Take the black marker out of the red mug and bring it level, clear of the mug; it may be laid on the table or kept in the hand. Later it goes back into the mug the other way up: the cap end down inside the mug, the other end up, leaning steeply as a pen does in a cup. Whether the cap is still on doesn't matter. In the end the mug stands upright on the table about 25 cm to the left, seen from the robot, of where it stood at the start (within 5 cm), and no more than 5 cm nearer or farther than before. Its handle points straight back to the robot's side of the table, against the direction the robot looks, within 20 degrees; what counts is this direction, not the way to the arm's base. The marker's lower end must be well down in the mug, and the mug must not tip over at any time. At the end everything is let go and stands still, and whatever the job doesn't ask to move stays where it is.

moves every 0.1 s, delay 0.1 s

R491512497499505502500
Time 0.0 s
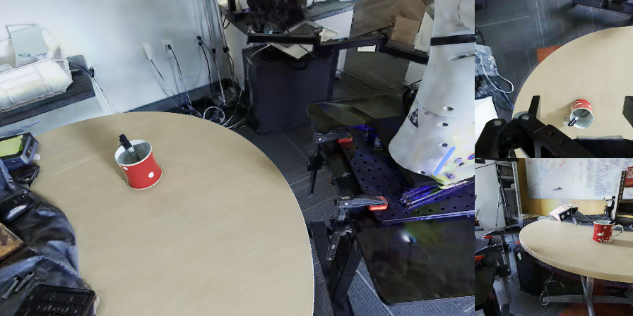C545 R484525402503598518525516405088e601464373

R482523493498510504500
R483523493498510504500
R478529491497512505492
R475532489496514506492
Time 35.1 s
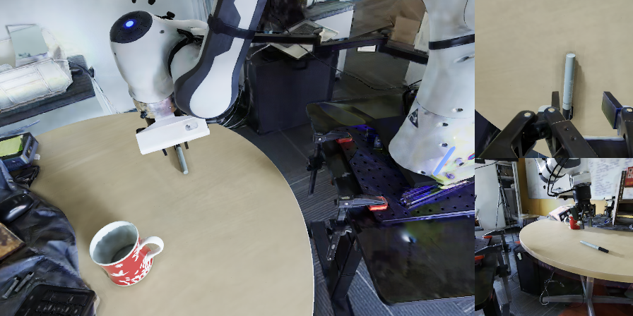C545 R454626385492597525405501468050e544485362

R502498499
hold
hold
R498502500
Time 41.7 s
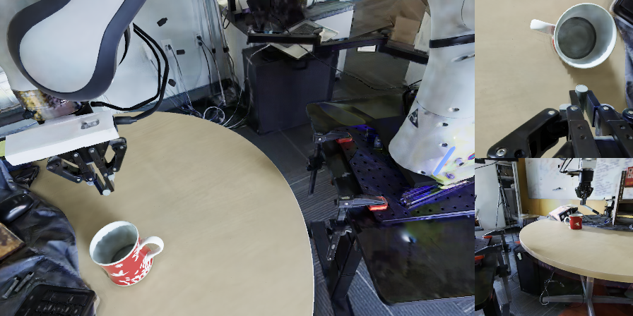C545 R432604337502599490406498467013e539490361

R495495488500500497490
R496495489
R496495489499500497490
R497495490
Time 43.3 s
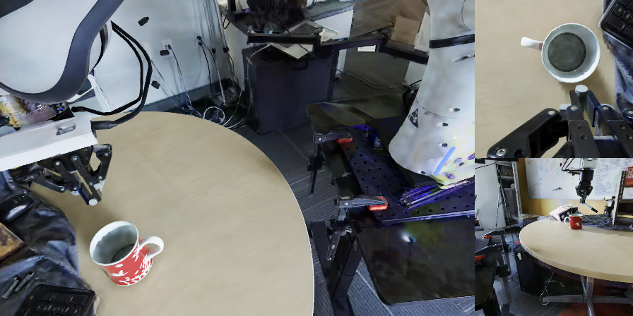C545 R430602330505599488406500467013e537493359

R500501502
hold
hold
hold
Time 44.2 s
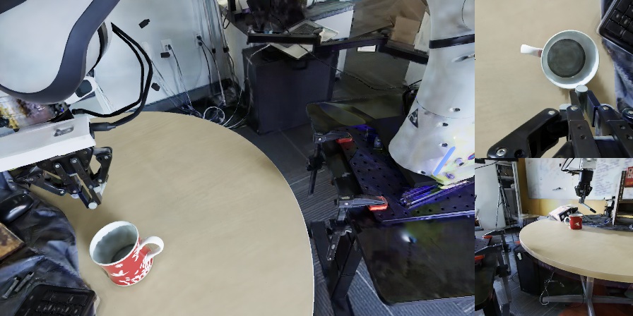C545 R431602327506598484405501469013e537493359

R516487461483498495490
R516486462482498495490
R517485462481498495490
R516486466483498495490
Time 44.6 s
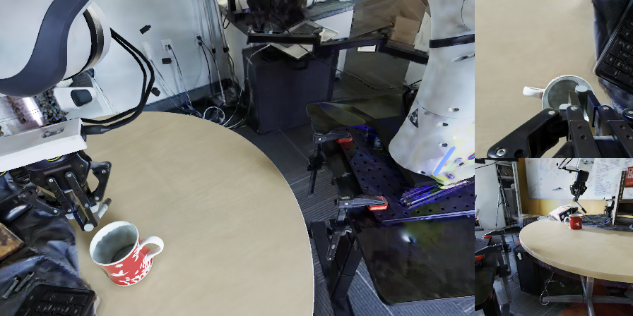C545 R435599313512594468405501469013e537493359

R514496470481498495490
R513505473479498494490
R507522489480498494490
R502532503483498495490
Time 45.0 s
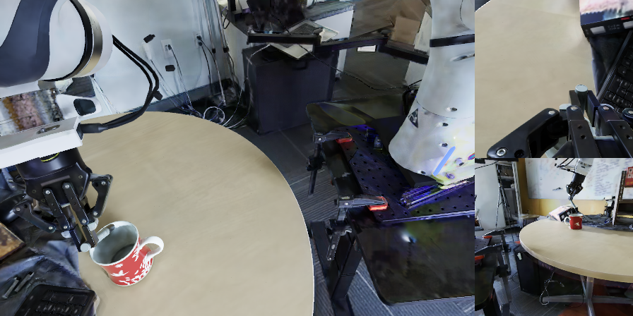C545 R439598303517586452405501469013e535495361

R497533511486499497490
R494528510489499498490
R494521507491499499490
R494514503492498500490
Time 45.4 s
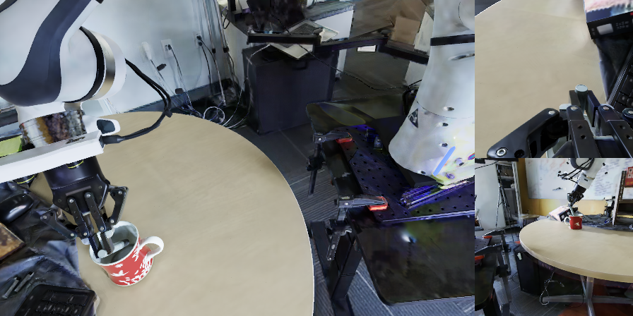C545 R440609307521579442405502469013e530501366

R495510501493498500490
R495507501494499501490
R496504501495499501490
R496503501496499501490
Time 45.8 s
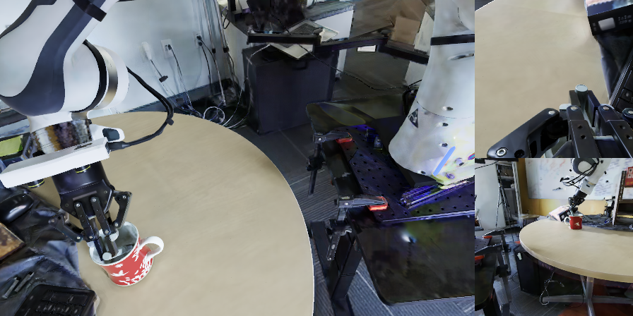C545 R439614308522576439405502468013e528505367

R497503501496499501490
R497504501496499501490
R497506501497499501490
R498504501497500501490
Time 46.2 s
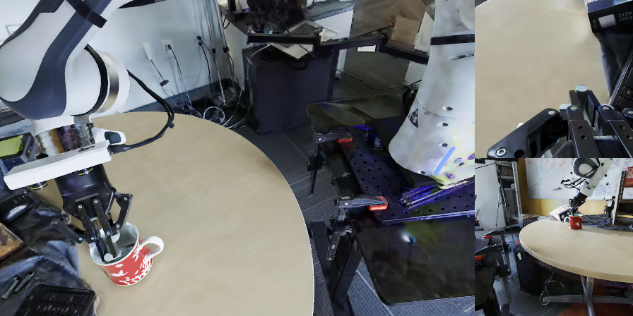C545 R438616309523576439405502468013e527507368

R498501500497500501490
R497499500497500501490
R497497500497499502490
R497497500497499502490
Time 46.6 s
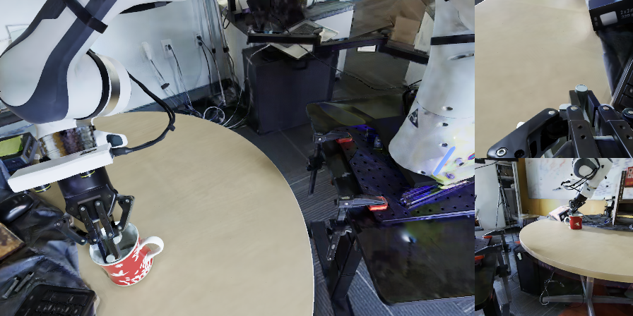C545 R438617309523575438405502468013e526508368

R498497500497499502490
R498497500
R499499501
R499500500
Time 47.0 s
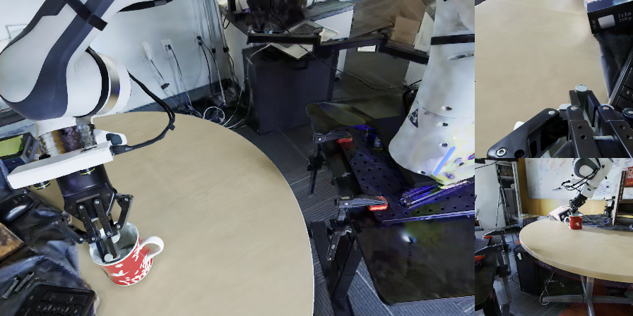C545 R438616309522574437406500467013e526508369

hold
hold
hold
R500501500501501500519
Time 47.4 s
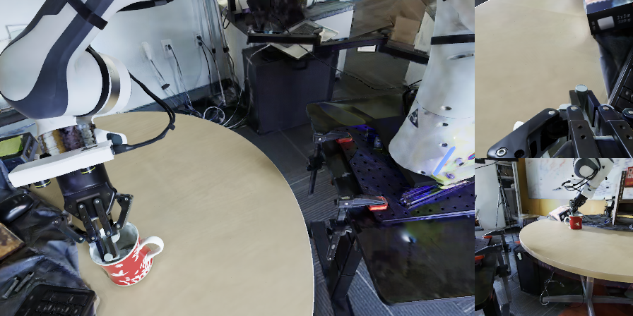C545 R438616309522574436406500467013e526508370

R499501501501501500519
R499501501501501500519
R500501501501501500510
R497492508
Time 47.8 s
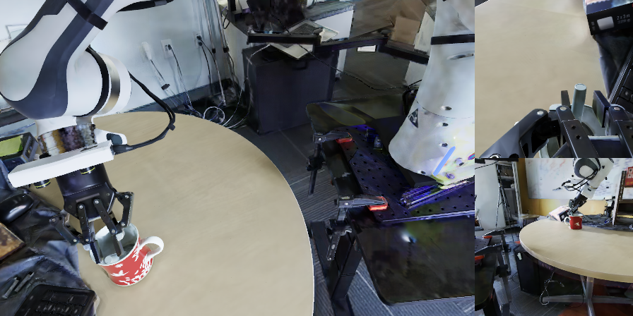C545 R438616309522574436406500467031e526508370

R495482516
R493467523505500501515
R494453528510500502516
R499446525517499503538
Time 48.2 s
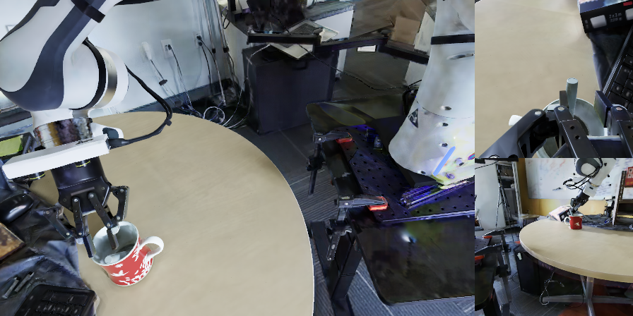C545 R434613311520575437405498468039e527507370

R504443520522499504528
R508449513523499504540
R512458510522500503534
R515475509516500501525
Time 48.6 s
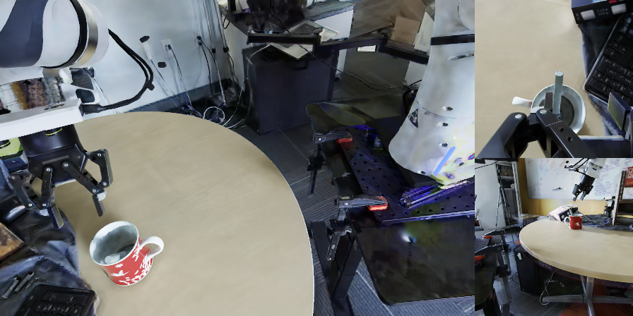C545 R431596315514586451406497467072e532498367

R515489512511500500516
R514498514507501498507
R512502514505501498500
R511502512505501498500
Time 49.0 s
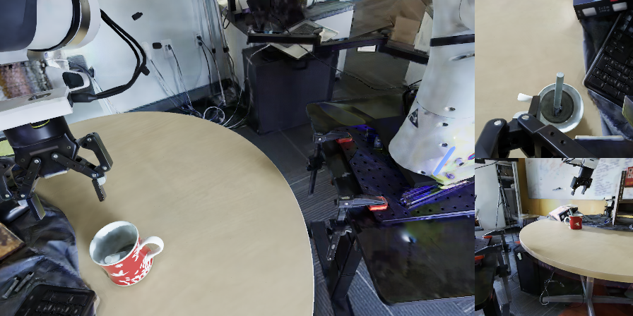C545 R432593316513589456406498467087e535494364

R511500510504500499500
R510498507504500499500
R507496504
R505496501
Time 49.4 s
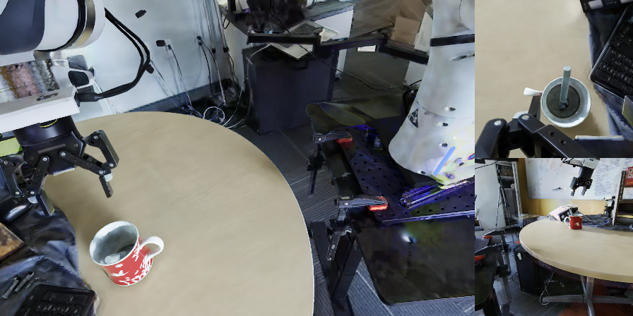C545 R434594318514590459406500467087e536493364

R503498500
hold
R499502500
R498502500
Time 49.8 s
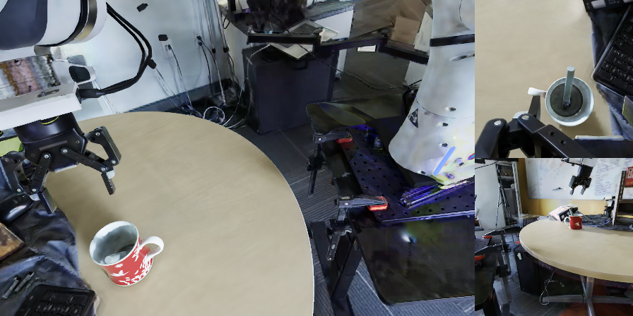C545 R435593318514591460406500467087e537492364

R498502500
R498501499
R498501499
R498501499
R498501499
R498501499
R498501499
R498501499
R498501499
R498501499
R498500499
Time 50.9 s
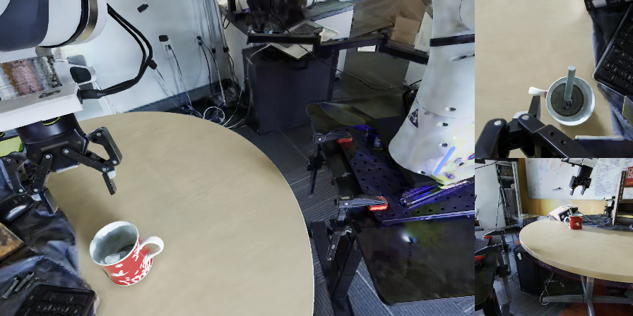C545 R435593318514591460405501467087e537492364

R497499499
R497499499
R498499499
hold
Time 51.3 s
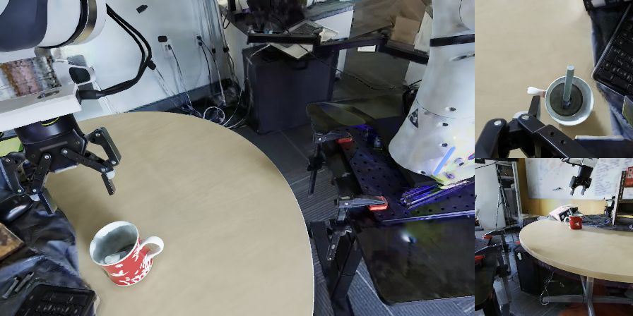C545 R434593318514591460405500467087e537492364

hold
hold
hold
hold
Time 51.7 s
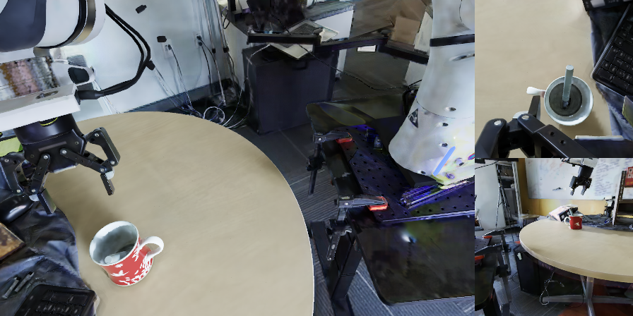C545 R434593318514591460405500467087e537492364

hold
hold
hold
hold
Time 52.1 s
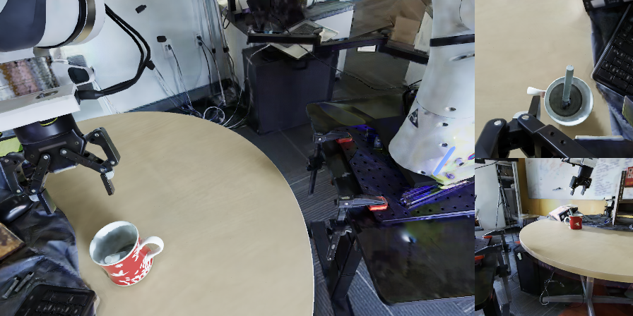C545 R434593318514591460406500467087e537492364

hold
hold
hold
hold
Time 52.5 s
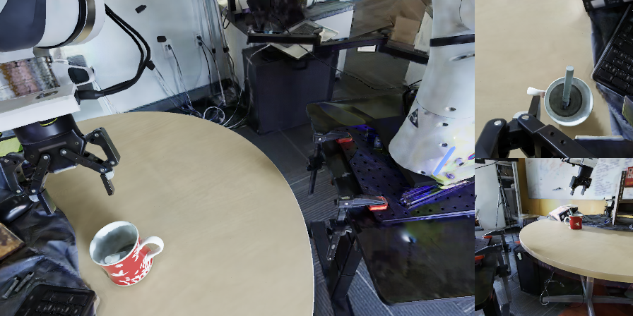C545 R434593318514591460406500467087e537492364

hold
hold
hold
hold
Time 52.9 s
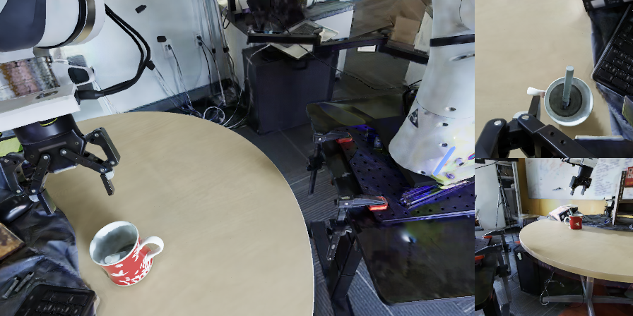C545 R434593318514591460406500467087e537492364

done
